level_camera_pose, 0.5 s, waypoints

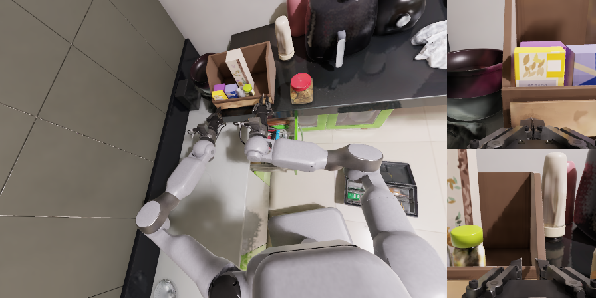R -111 758 552, 15 21 96, 99 -1 -15, 15. L -365 809 583, 14 31 94, 99 0 -14, 0. Camera 848, -37 86 36, 92 39 0
R472690388515521596599499485015 L409702396514531594599500486000

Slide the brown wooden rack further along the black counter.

R469703388514524596599500486000
